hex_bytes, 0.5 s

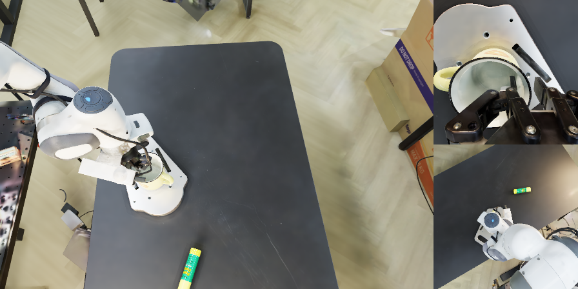R -245 821 349, -1 100 0, -97 -1 25, 27. Camera 907, 0 89 46, 100 0 0

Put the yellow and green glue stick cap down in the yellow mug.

8027FD7FE800800800ADD
